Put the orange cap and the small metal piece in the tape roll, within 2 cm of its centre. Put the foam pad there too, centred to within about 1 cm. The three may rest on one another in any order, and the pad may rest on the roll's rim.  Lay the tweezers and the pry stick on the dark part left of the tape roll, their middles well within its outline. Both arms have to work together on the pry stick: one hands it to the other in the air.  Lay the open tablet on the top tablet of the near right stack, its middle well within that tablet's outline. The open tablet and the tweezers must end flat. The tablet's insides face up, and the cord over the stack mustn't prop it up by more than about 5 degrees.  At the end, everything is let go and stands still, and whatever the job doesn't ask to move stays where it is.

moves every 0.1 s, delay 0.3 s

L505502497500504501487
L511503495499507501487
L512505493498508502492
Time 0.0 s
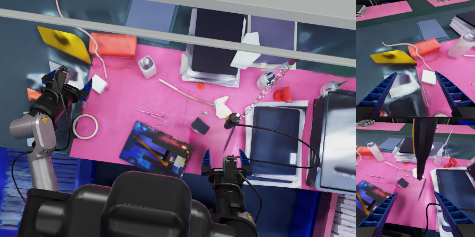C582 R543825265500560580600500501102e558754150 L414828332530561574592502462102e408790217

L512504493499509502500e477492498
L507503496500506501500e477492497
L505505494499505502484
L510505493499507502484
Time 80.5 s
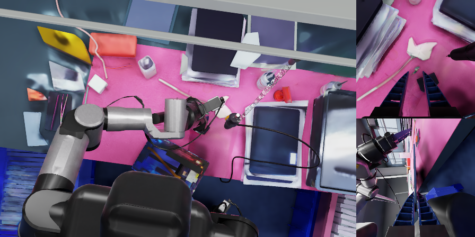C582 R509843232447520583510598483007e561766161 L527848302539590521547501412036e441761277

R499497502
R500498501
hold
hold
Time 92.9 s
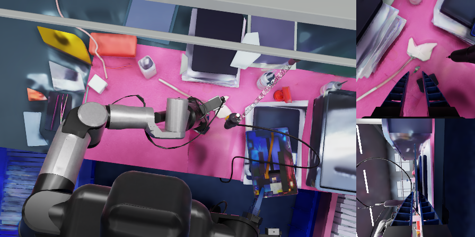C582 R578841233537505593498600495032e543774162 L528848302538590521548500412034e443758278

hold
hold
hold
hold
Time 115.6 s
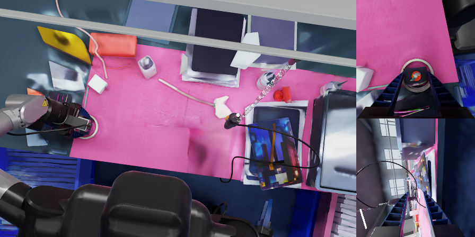C582 R580831224531521593494598480040e549752146 L417852289542590488473500404063e369741255

L497500501
L497500501
L496484502
L495468502
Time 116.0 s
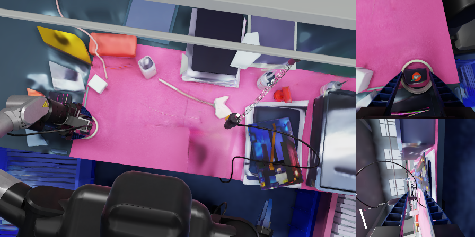C582 R580831224531521593494598480040e549752146 L418852288542590488473500404071e368740255

L486456506
L477453508
L470456511
L471460511
L482477507
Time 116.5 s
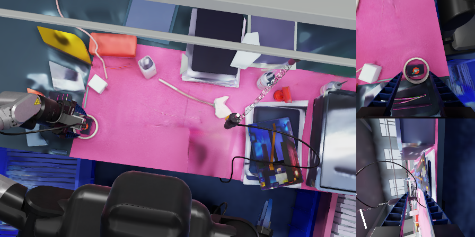C582 R580831224531521593494598480040e549752146 L413837289542590488473500404071e365731253

L493492504
hold
hold
hold
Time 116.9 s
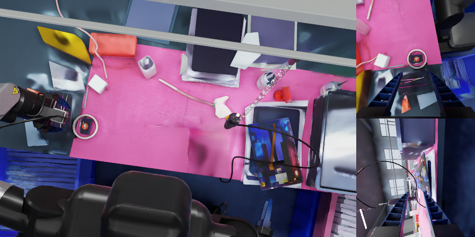C582 R580831224531521593494598480040e549752146 L405827292542590489473500404071e363723250

hold
hold
hold
hold
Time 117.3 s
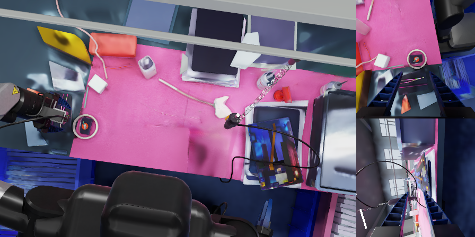C582 R580831224531521593494598480040e549752146 L405827292542590488473500404071e363723250

hold
hold
hold
hold
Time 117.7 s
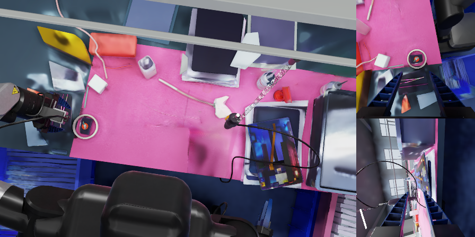C582 R580831224531521593494598480040e549752146 L405827292542590488473500404071e363723250

hold
hold
hold
hold
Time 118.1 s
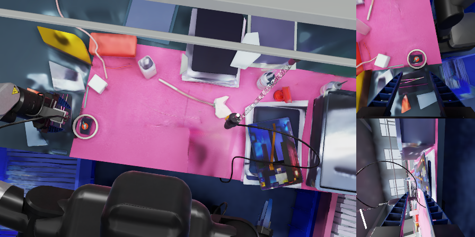C582 R580831224531521593494598480040e549752146 L405827292542590488473500404071e363723250

done
